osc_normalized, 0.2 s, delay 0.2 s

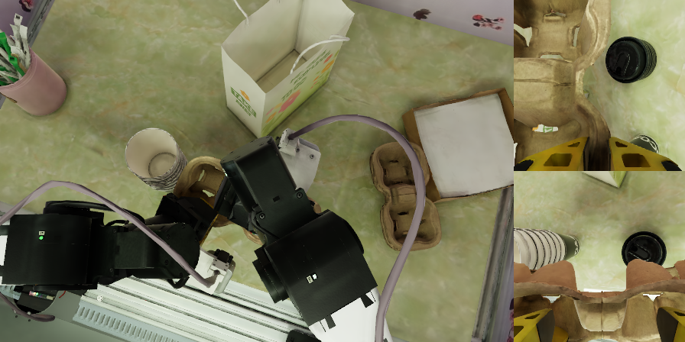R 214 -81 301, 31 30 -90, -2 -95 -32, 64. L 165 -19 262, 46 -38 -80, -81 19 -56, 12. Camera 116 -116 888, 22 8 -97, 31 -95 -1

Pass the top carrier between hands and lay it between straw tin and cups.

[-0.012, -0.093, -0.013, 0.009, -0.141, 0.101, -0.40, -0.022, 0.166, 0.003, -0.048, 0.114, 0.160, 0.77]
